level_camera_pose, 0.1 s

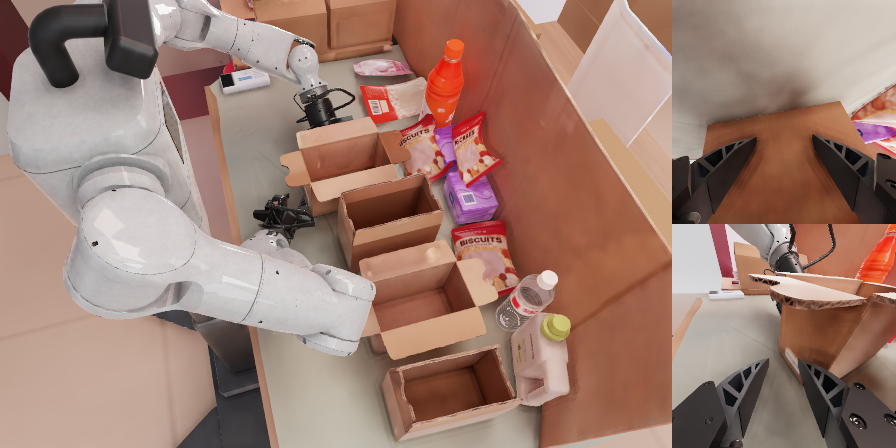R -99 940 629, 22 36 91, 98 -8 -20, 38. L 7 942 758, 33 63 -70, 94 -19 28, 82. Camera 993, 0 86 51, 100 0 0
R475735407522536591598492480038 L502735440533563430594481528082

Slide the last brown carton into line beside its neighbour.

R475736410522535591596477485039
